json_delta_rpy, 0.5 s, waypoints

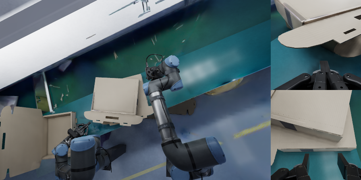R 615 -90 235, -14 53 -84, 97 25 0, 49. L 290 405 103, 72 -51 -47, -58 -82 0, 1. Camera 306 -204 1323, 21 18 -96, 5 -98 -18

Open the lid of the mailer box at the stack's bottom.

{"right": {"position": {"x": 57.0, "y": 106.0, "z": -41.4}, "rotation": {"roll": 2.1, "pitch": 22.7, "yaw": -14.3}, "grip": 0.57}, "left": {"position": {"x": 0.3, "y": -0.2, "z": -0.2}, "rotation": {"roll": -0.1, "pitch": -0.1, "yaw": 0.0}, "grip": 0.00}}
